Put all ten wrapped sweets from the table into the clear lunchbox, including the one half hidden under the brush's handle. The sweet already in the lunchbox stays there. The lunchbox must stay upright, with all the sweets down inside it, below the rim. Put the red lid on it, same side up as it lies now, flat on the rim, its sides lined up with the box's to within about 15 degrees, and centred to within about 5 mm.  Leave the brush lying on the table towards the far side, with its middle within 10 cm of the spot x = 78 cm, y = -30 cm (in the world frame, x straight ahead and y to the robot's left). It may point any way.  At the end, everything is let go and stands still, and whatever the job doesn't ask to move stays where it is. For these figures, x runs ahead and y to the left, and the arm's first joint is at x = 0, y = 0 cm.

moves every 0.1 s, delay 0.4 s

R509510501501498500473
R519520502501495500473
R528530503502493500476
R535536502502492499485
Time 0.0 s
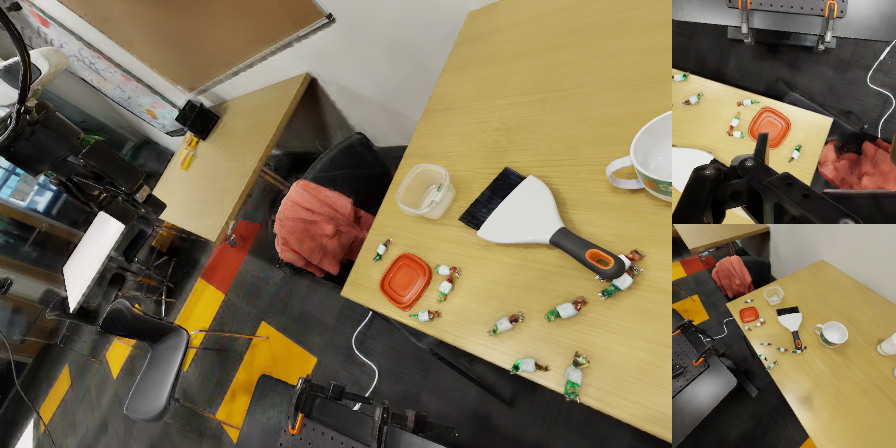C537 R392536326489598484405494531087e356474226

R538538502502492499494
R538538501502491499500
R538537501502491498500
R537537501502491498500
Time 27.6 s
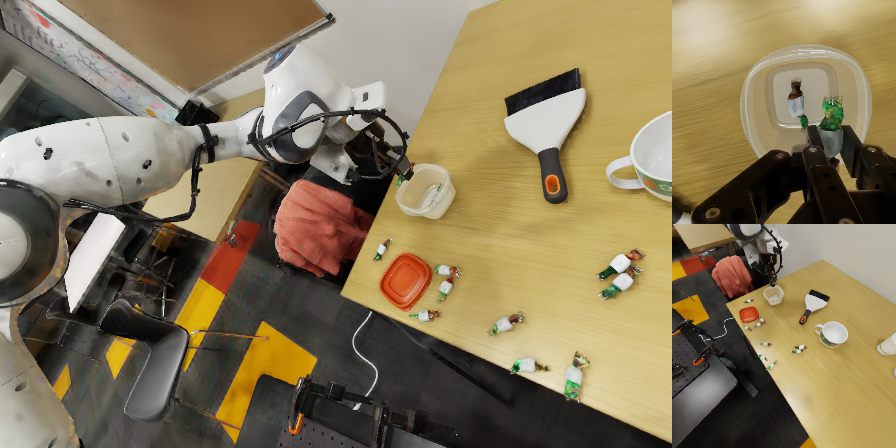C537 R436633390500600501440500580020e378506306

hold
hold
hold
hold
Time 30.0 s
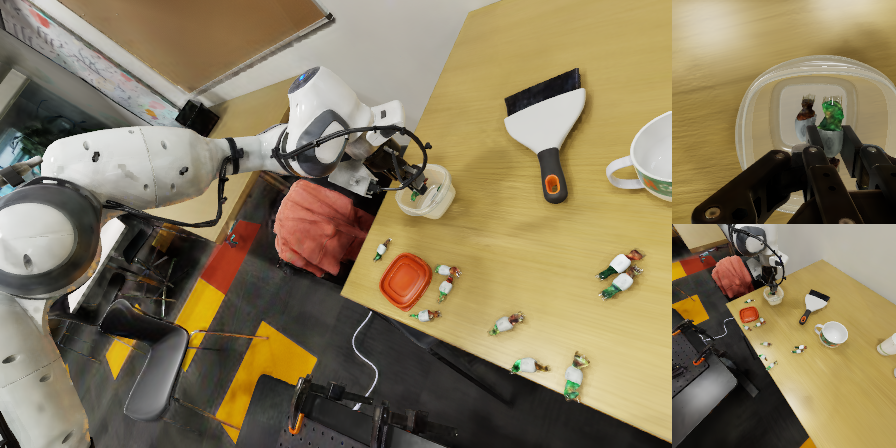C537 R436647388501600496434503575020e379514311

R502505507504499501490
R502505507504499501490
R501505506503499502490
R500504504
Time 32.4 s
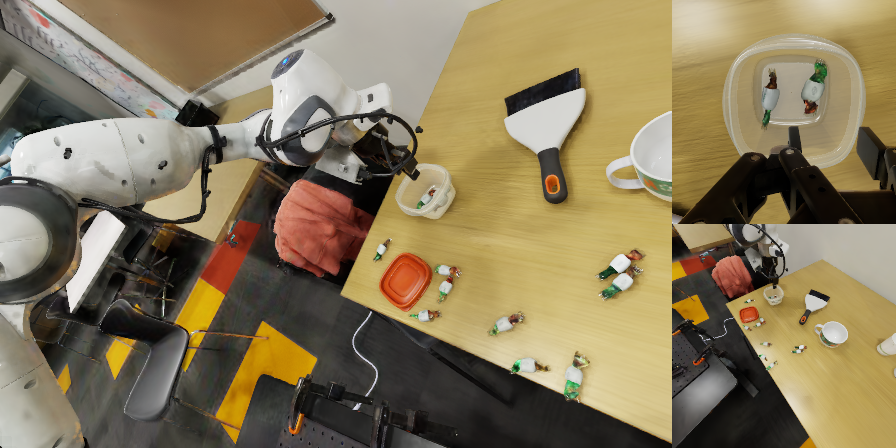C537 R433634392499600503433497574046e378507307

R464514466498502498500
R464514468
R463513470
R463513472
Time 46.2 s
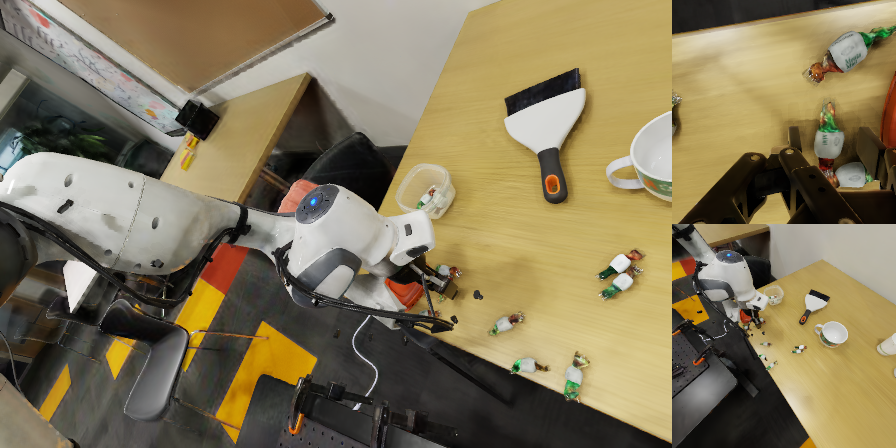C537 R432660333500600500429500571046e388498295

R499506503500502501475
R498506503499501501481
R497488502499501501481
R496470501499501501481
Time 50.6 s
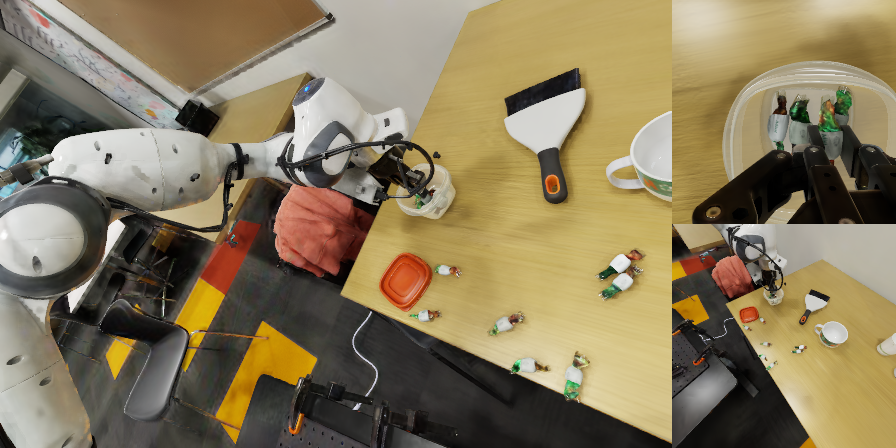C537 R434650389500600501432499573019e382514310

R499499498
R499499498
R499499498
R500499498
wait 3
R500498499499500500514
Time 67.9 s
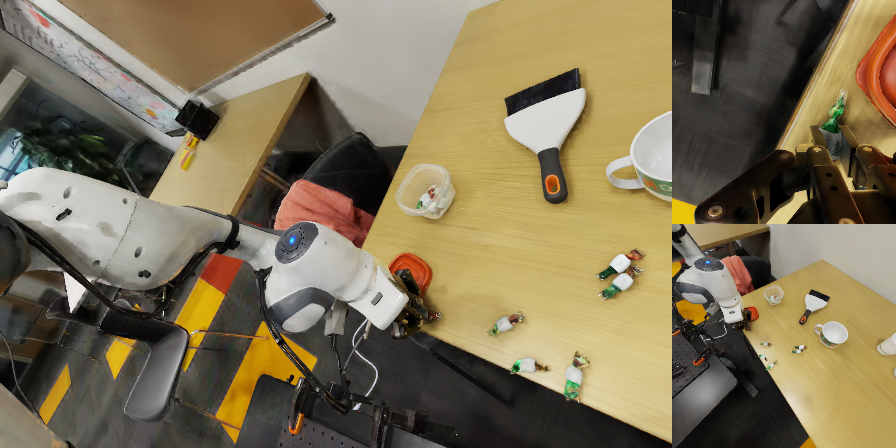C537 R420660324499600500519500598015e382495295

R500458532500487501490
R501465535499486501490
R505472538499486500490
R509477540498486499490
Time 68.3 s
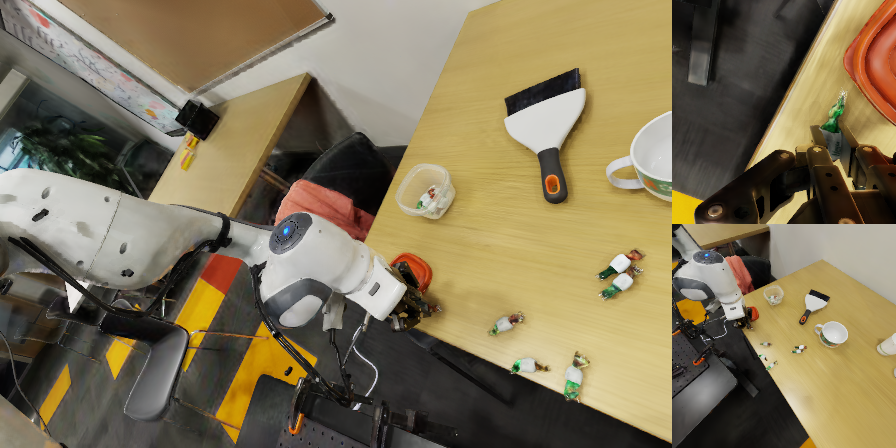C537 R423653327500600500512500599015e379492292

R511480542498486499490
R512482543498485499490
R513483543497485499490
R515484543497484499490
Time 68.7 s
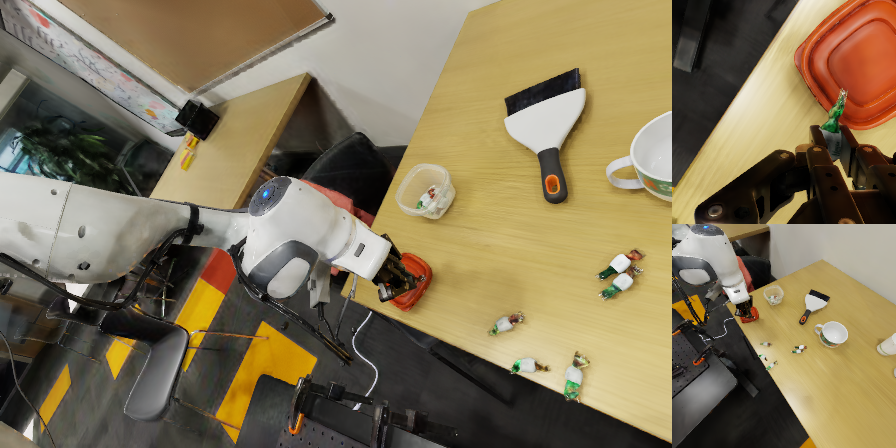C537 R423644338499600502497498600015e374488289

R516486543497484498490
R517488543497483498490
R517490543496483498490
R517490544496483498490
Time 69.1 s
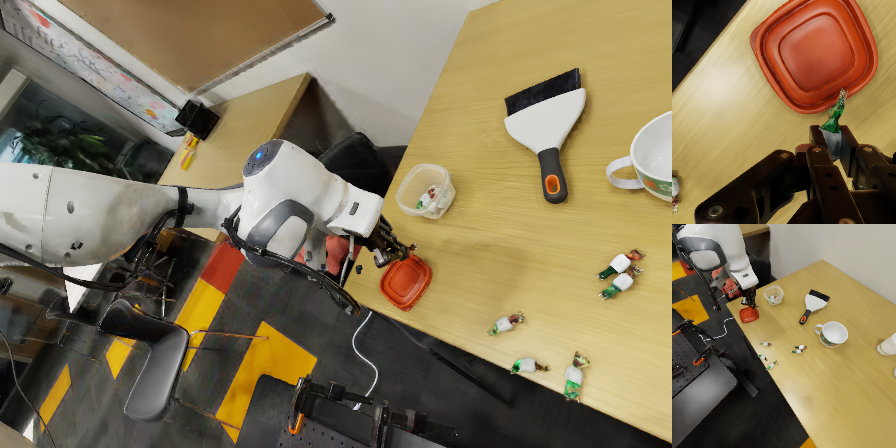C537 R425637351498600503484497599015e374488289

R517491545496483498490
R517492545496483498490
R517496546496483498490
R518499547497483497490
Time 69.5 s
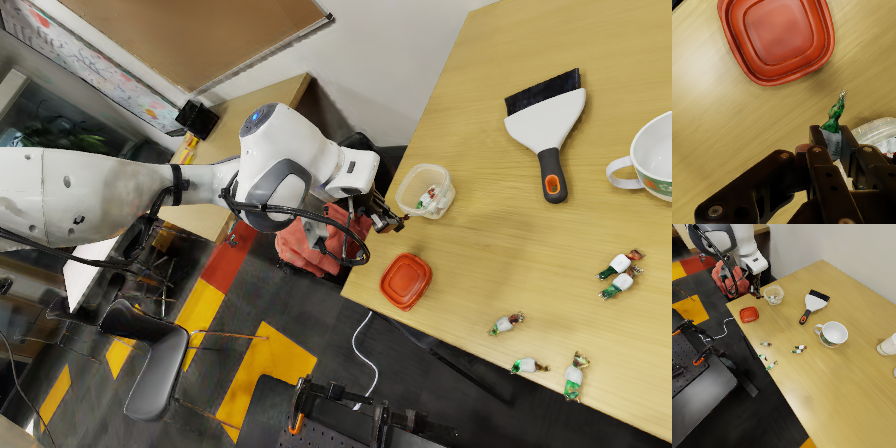C537 R428632364498600503468497595015e374490292

R517511546497483497490
R517522544496483497490
R514536534496484498490
R513543525496485498490
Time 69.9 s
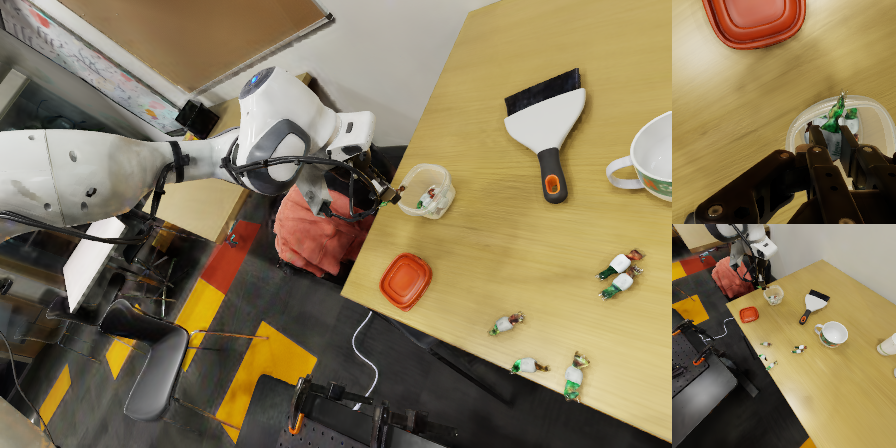C537 R431627377498600503454496589015e376495296

R511540516496488498490
R509536511497491497490
R507530508498493497490
R505526507498494497490
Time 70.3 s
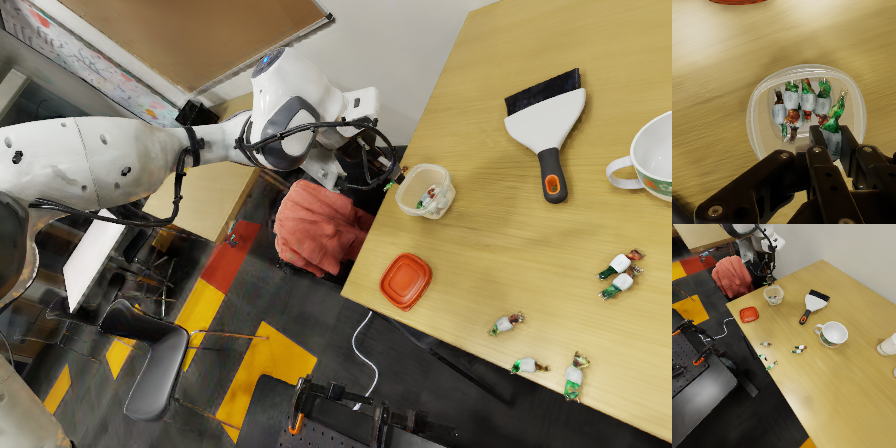C537 R433632387498600503441497581015e379502302

R504523506499495497490
R505520506499496497490
R505518505499497497490
R505517505499497497490
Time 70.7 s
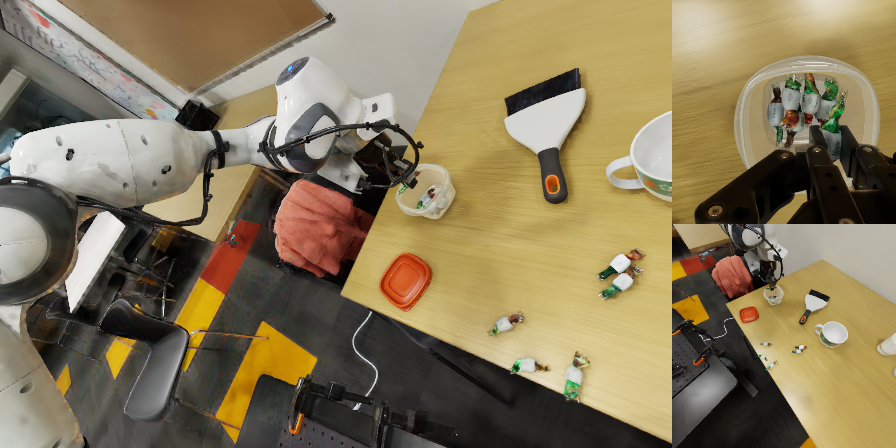C537 R434641389498600501435498576015e381508307

R505517505499498497490
R504517504499498497490
R504515504499498498490
R504512504
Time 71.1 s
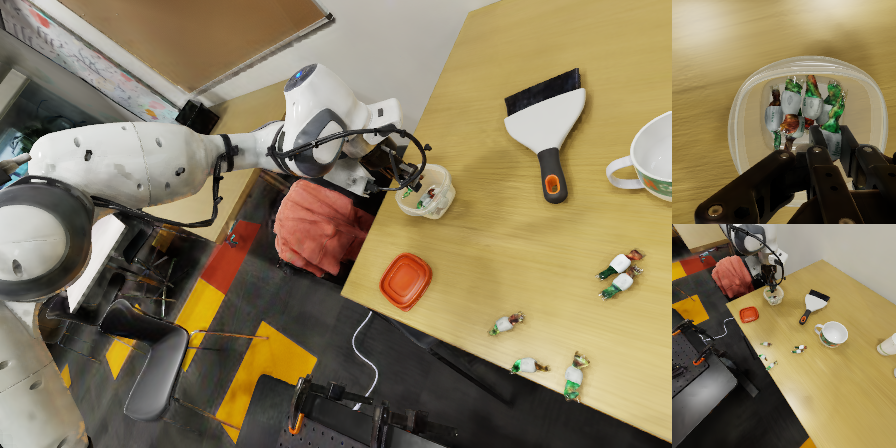C537 R434644389498600500434498575015e382511308

R504509504
R504508504
R503507504
R503507503
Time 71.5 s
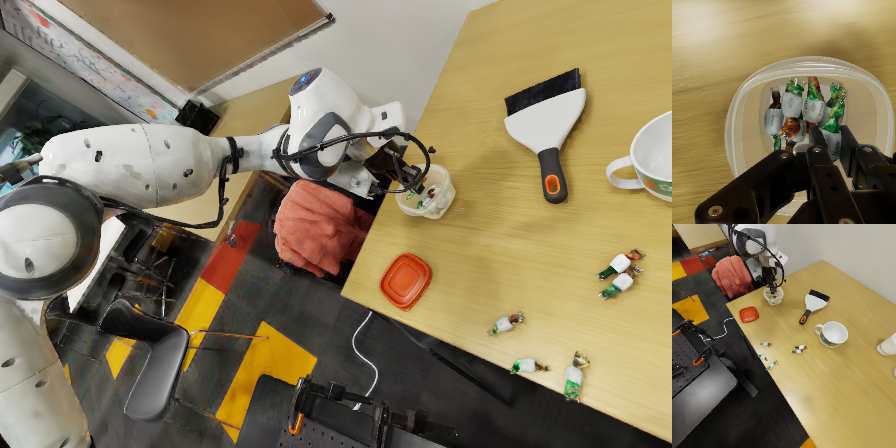C537 R435647389498600500433499575015e382512309

R503506502
R502503501
hold
hold
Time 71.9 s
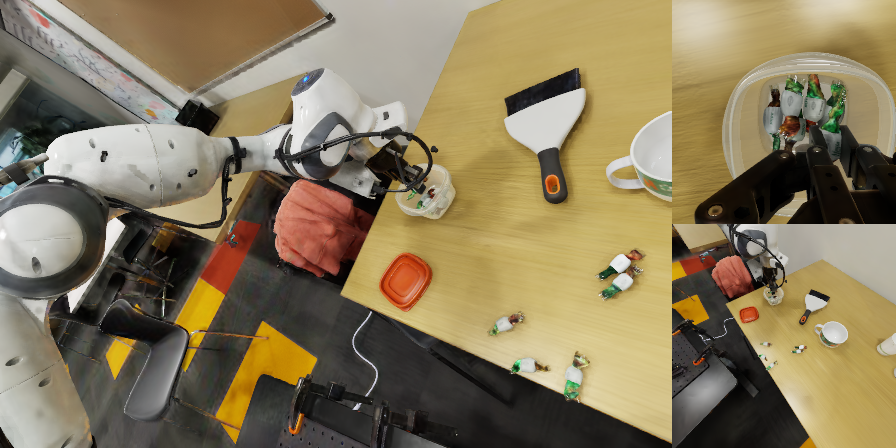C537 R435648390498600500433499574015e383514310

R500498499
hold
hold
hold
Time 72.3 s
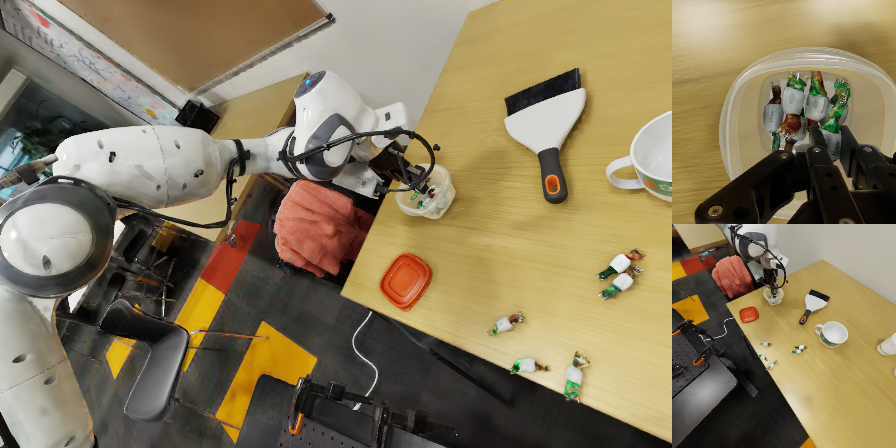C537 R436649390500600499432500573015e383515310

hold
hold
hold
hold
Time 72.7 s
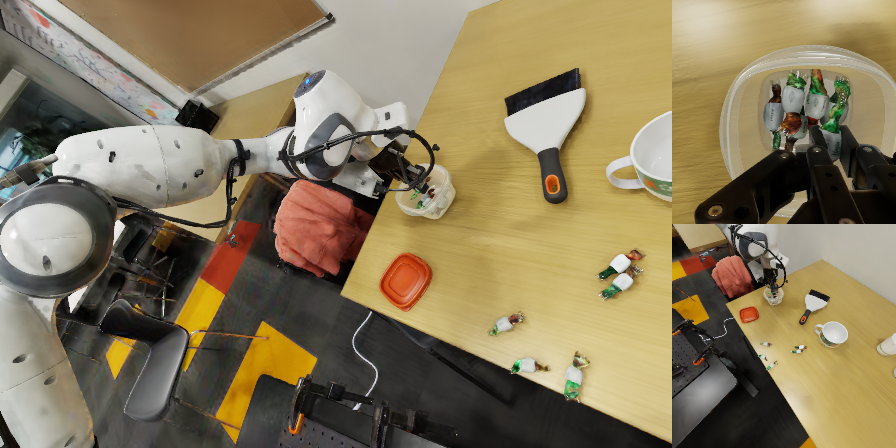C537 R436649390500600499432500574015e383515310

R499498499500500500514
R499497499500500500511
R499485499500501500511
R499472498
R500460493500503500520
R500454486499505500520
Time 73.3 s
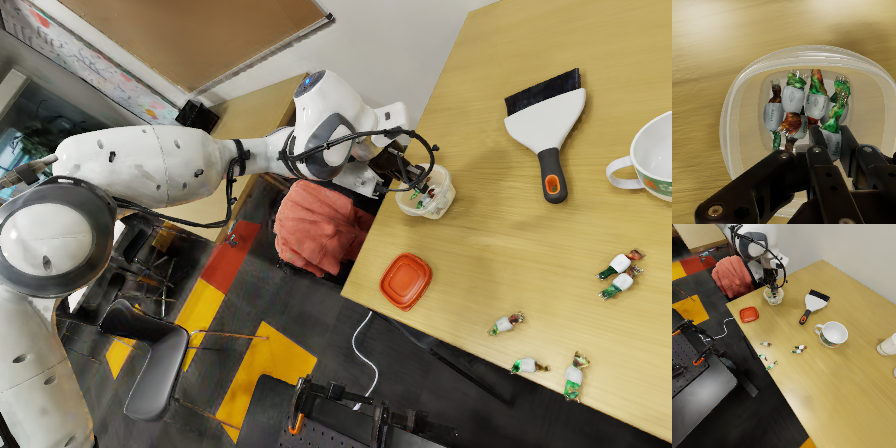C537 R436649390500600499432500574018e383515310

R502458472498507501517
R502464461498508501508
R503477452498508501500
R503487447498508501500
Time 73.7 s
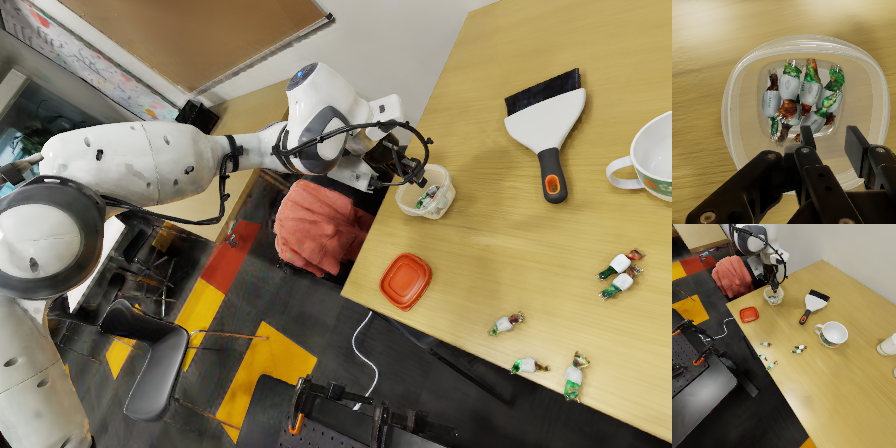C537 R437642392501600501434499575037e382511308

R503496446498509500500
R504501448499509500500
R505505450500509500500
R505506451501509500500
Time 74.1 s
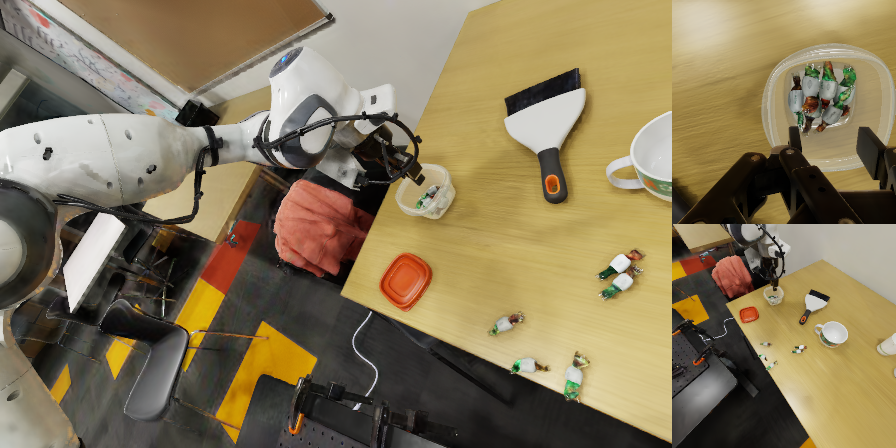C537 R440634384500600501439500580046e382503303

R506506452501509500500
R506505453502510501500
R507504454502510501500
R507503455503510501500
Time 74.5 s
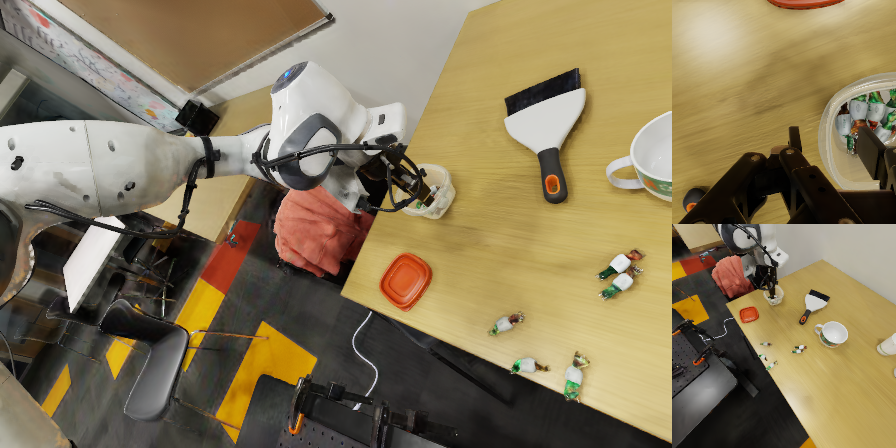C537 R442635369501600498446502584046e382498298

R507503455503510501500
R507504456503510501500
R508504455502509501500
R509504456502509501500
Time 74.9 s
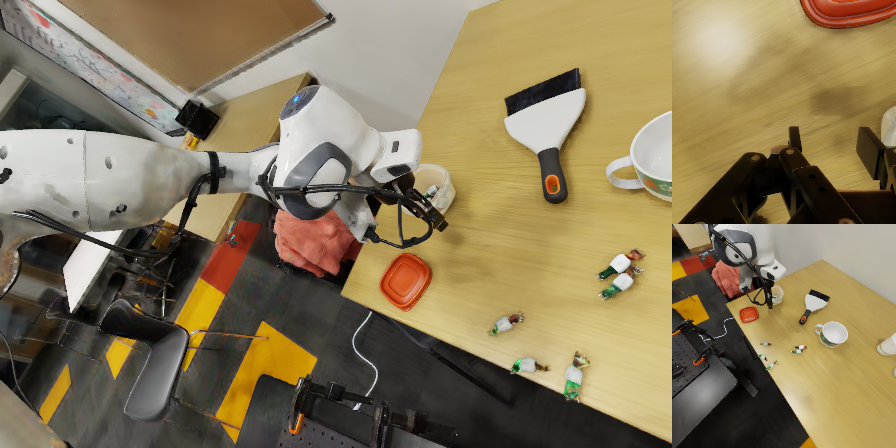C537 R445639355501600497453503588046e383495295

R510504456503508501500
R510504456503508501500
R510504456503508501500
R510503456503508500500
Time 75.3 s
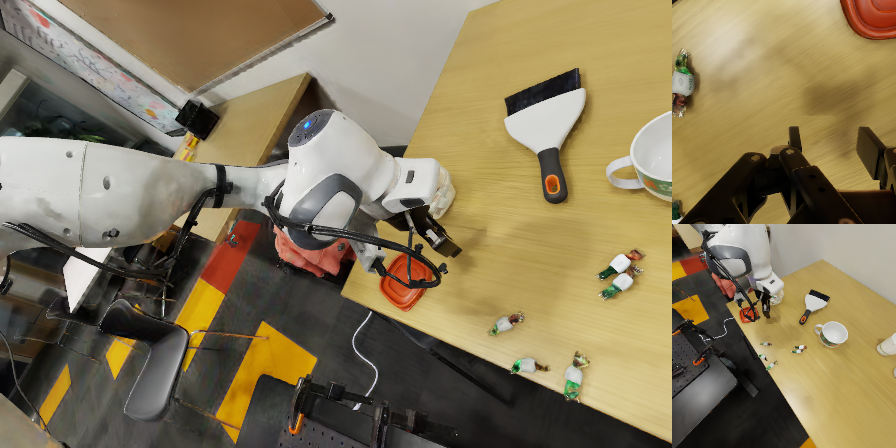C537 R448642341501600497463503593046e385493291

R510503458503508500500
R509503462503507500500
R507502471503506500500
R506501477503505500500
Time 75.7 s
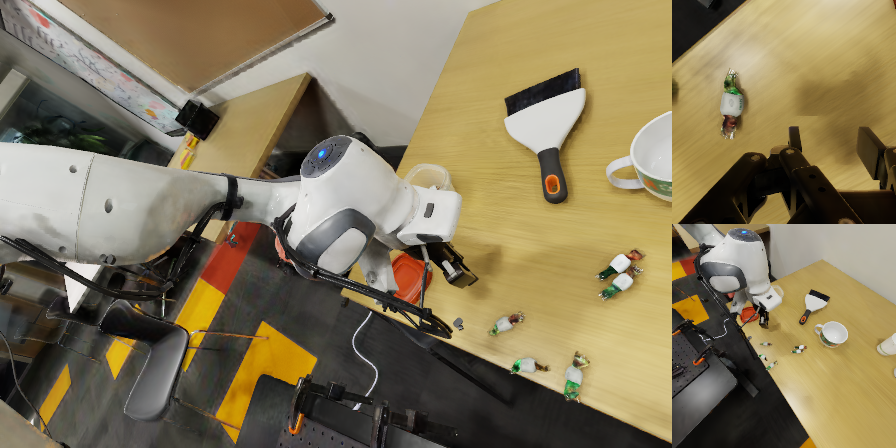C537 R451645327500600498471502596046e388492289

R504501482503504500500
R504500485503504500500
R504500487502503500500
R504499489502503500500
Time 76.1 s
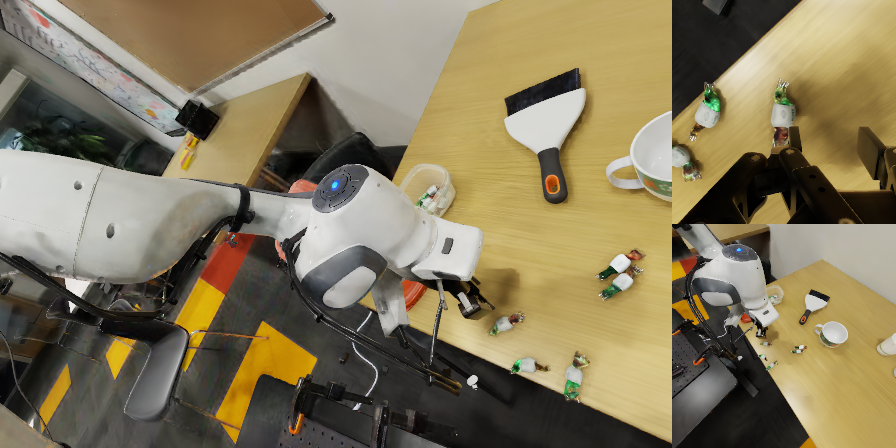C537 R453648316500600498478503597046e390492286

R503498494502502500500
R503500495503502500500
R504502495503502500500
R504503494503502500500
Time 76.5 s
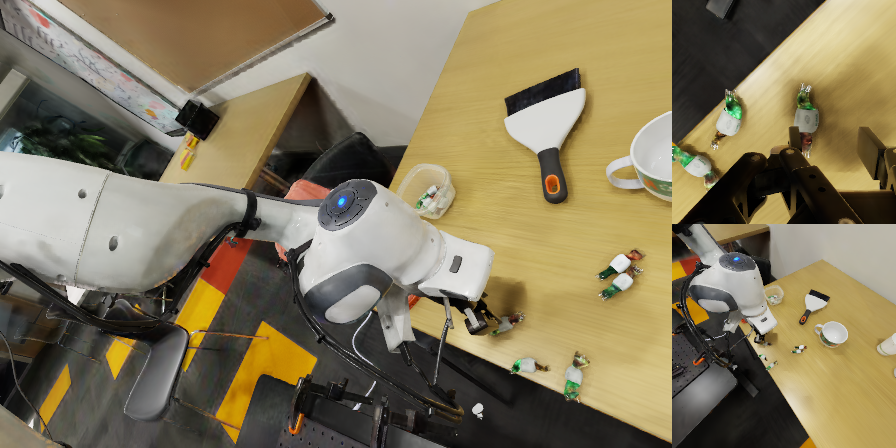C537 R454649312500600497481503598046e392492285

R505504493
R504503495
R504502497
R504502499
